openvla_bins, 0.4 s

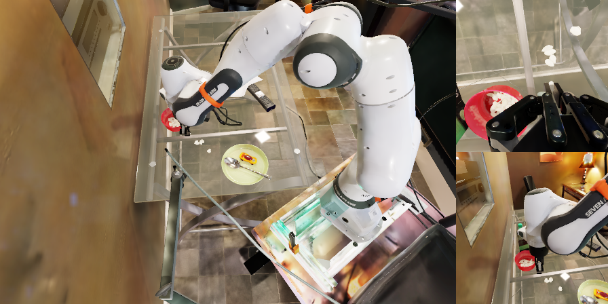R -164 -80 1026, -1 52 85, -2 85 -52, 11. Camera 898, 0 -53 -85

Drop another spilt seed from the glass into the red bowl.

108 99 140 127 117 109 0
